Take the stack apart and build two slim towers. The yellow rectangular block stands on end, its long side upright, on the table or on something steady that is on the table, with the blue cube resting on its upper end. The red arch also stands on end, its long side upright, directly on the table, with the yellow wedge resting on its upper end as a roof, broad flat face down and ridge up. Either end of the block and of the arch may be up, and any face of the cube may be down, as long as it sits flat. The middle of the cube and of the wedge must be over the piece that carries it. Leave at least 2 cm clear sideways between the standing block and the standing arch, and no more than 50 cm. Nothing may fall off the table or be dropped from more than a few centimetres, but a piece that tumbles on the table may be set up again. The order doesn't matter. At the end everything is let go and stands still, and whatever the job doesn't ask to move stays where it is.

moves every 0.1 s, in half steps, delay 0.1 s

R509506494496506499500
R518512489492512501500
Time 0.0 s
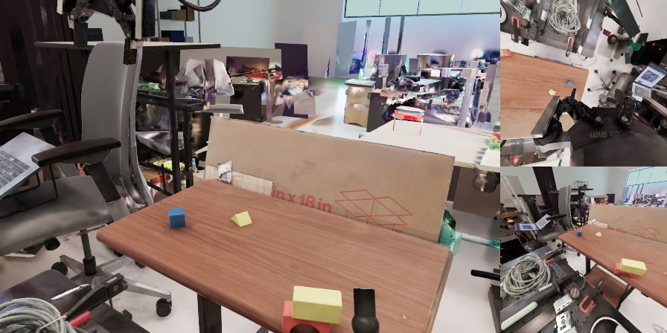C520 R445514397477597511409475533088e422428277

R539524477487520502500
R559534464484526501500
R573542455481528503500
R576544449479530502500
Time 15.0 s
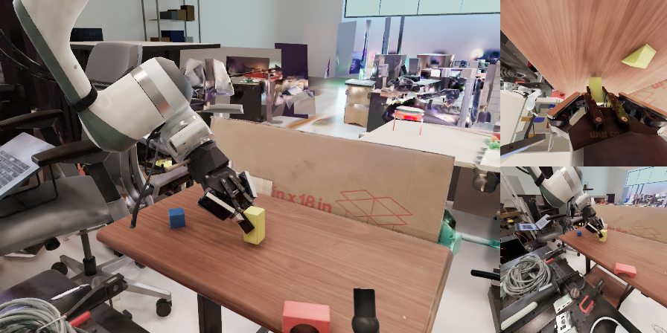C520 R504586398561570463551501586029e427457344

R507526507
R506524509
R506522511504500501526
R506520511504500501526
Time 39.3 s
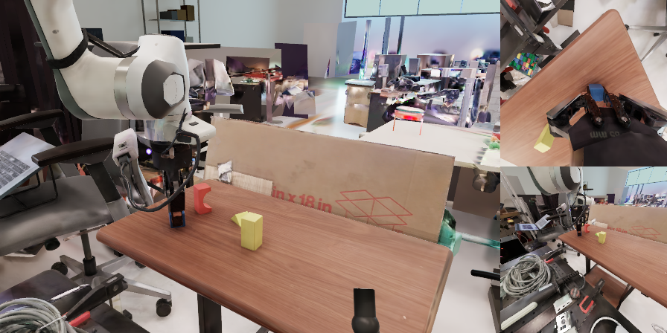C520 R463594417500600500470500595030e442448333

R530434481500526500490
R548418470498534500490
R559412458498540502490
R562414450497542504490
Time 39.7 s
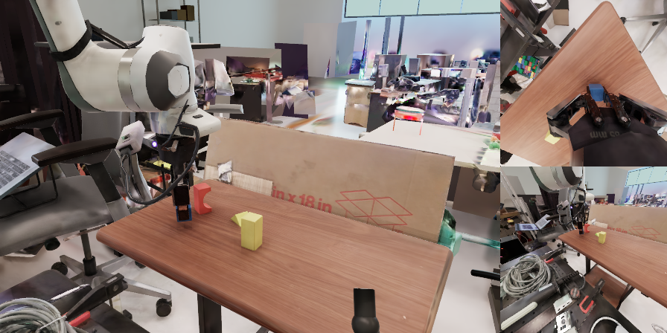C520 R467590417501600501479499598030e442447332

R563420446497542504490
R563428446497542506490
R561436446497542506490
R563442446497542506490
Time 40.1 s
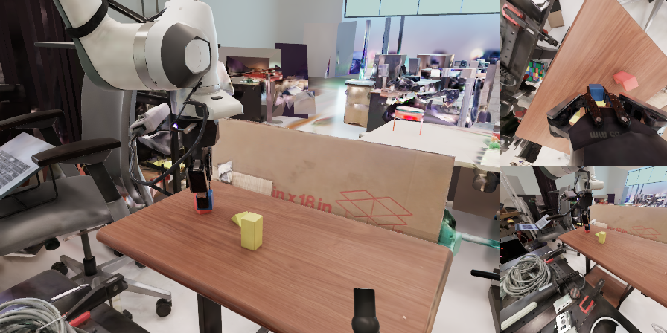C520 R481580411503600501502499600030e443442324

R564448449497542506490
R562456448499542506490
R555464453499538506490
R542470461499532508490
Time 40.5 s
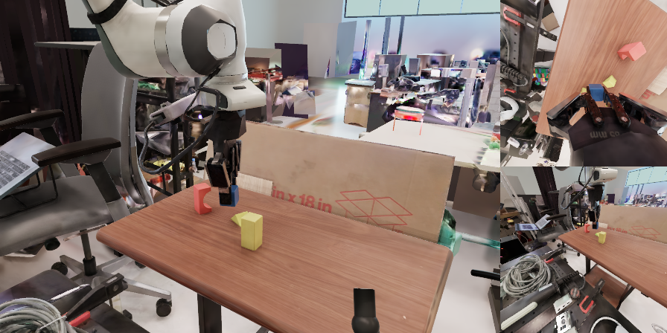C520 R493575404503600500523499597030e444440321

R530478467499526508490
R521482473499524508490
R516484479499520506490
R511486482499518506490
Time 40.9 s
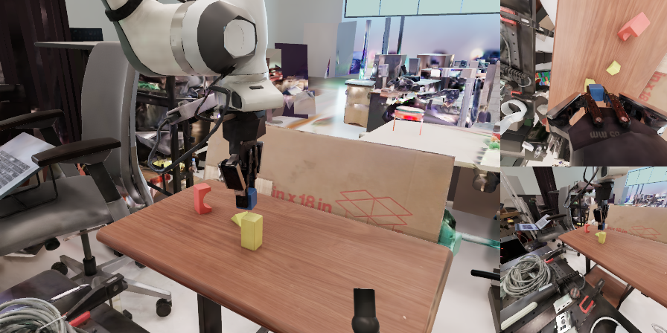C520 R500575400503600500536499593030e446440319

R509488485499514508490
R504490489499512508490
R501496492499514508490
R497502493499516506490
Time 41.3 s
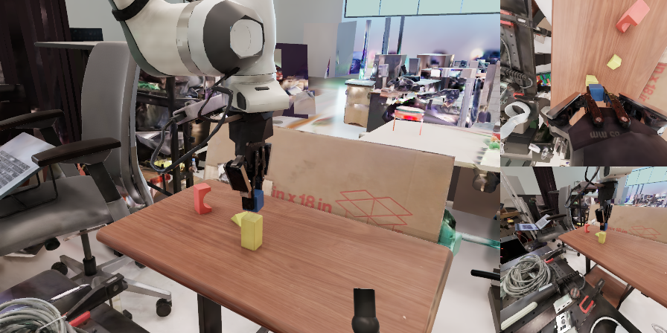C520 R503575398503600500542498591030e446440319

R495506495499516506490
R494506497499514506490
R496502501499510506490
R497498504501506504490
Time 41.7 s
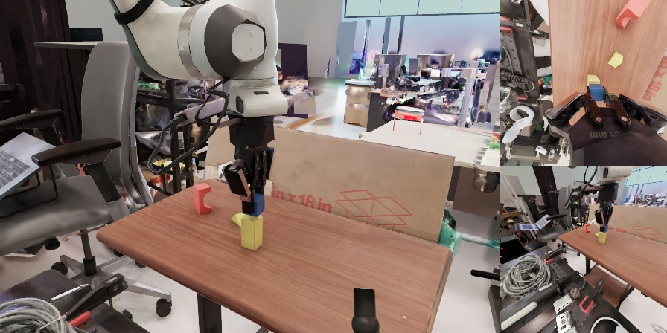C520 R503576397502600499548500588030e447440320

R497494506
R497492506
R497492506
R497492506
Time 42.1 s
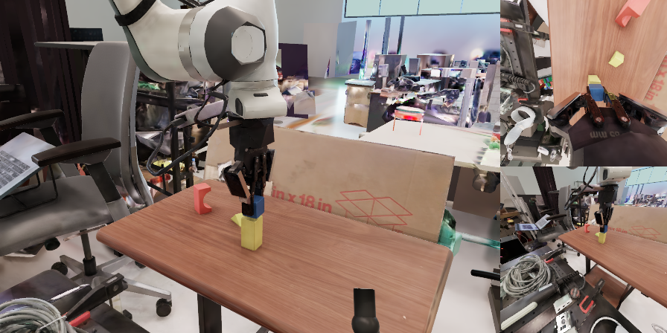C520 R502577397502600499549500587030e447441320

R499492506
R499492504
R501492504
R500492502
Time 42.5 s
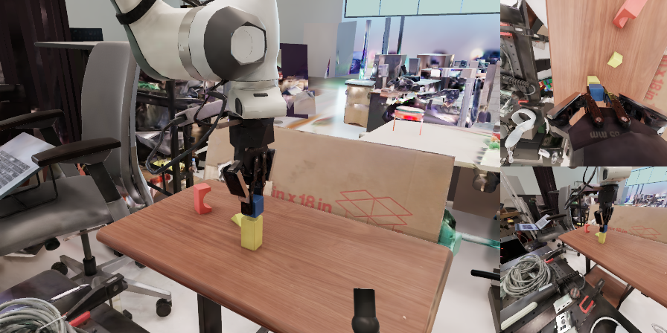C520 R502576397501600500551499586030e447441320

R500494500
R498496498
R497498495
R497498495
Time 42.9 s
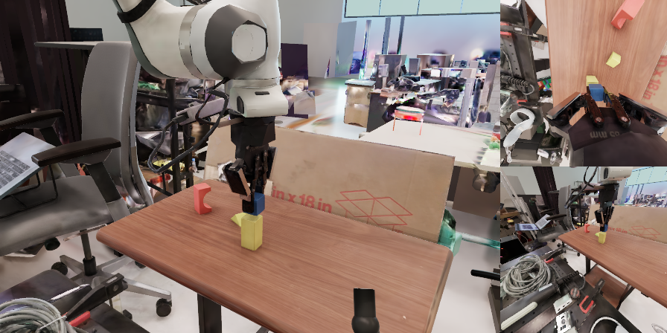C520 R503576398501600501550499586030e447441320

R496498497
R496498497
R498498500
hold
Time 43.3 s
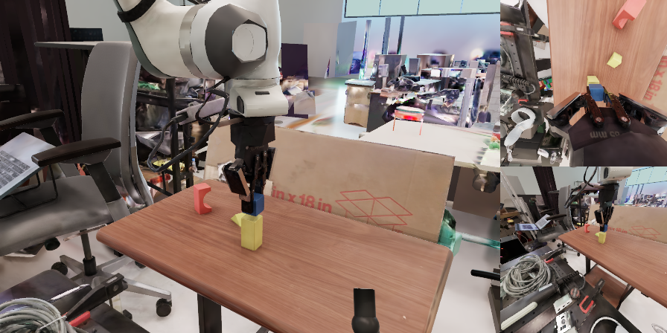C520 R502576397500600500550500587030e447440320

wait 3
R498504500
R498510502
R496516501
R496522501
R498524502
R500526500
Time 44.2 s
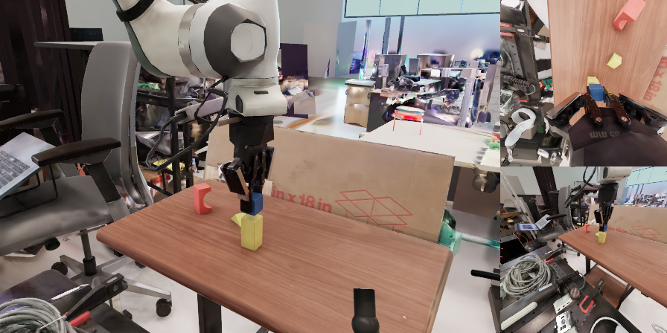C520 R502576397500600500550500587030e446440320

R502524502
R502520502
R503518505
R503516505
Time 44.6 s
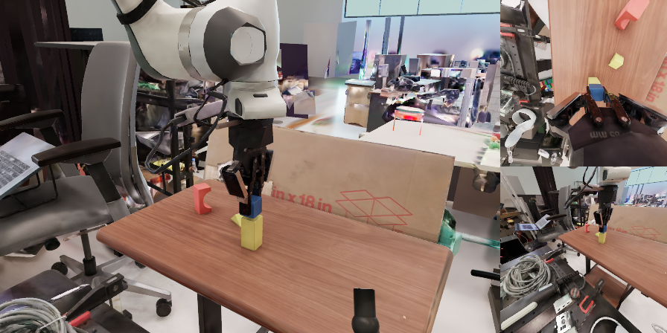C520 R501577397500600499550501587030e447441320

R503516505500500498526
R503514505500500498526
R505512507502500498526
R505506507502500498519
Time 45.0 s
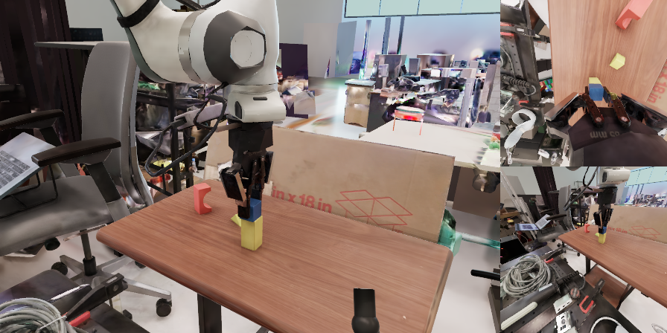C520 R501578397500600499550501587042e447441321

R503502505500500500510
hold
hold
hold
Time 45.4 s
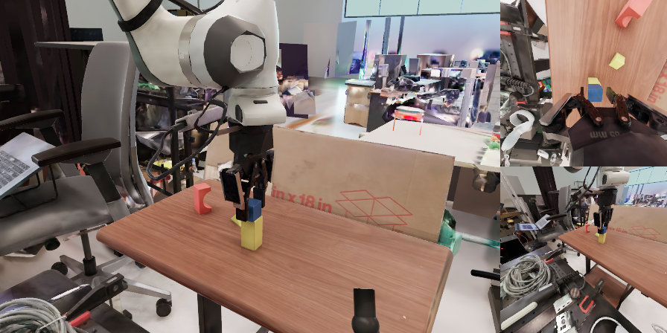C520 R502579397500600500550500587056e447442322

hold
hold
hold
hold
R496488497500504502532
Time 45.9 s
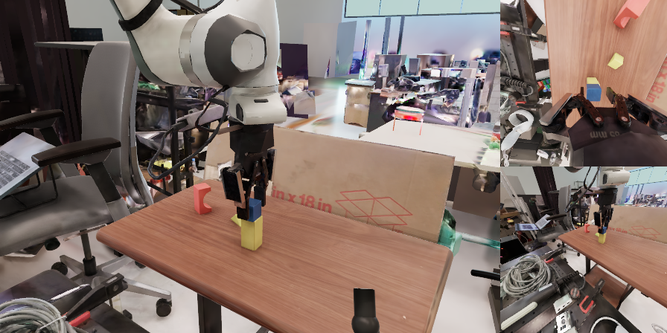C520 R502579398500600500550500587056e447442322

R498476498500506502532
R495454505500514500530
R494432513500522500521
R486440534500528500512
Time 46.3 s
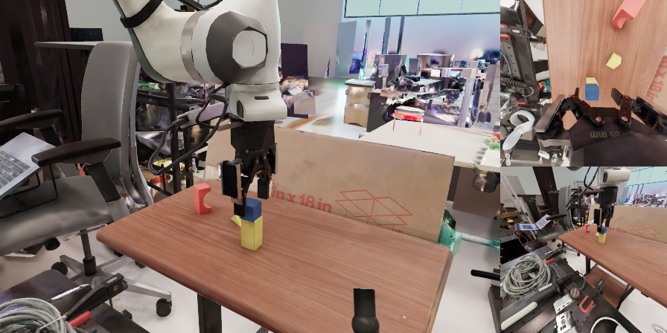C520 R502577399500600500552500585081e447442322

R480454553498530500500
R476482567498532500500
R476506575498534500500
R482528576498534500500
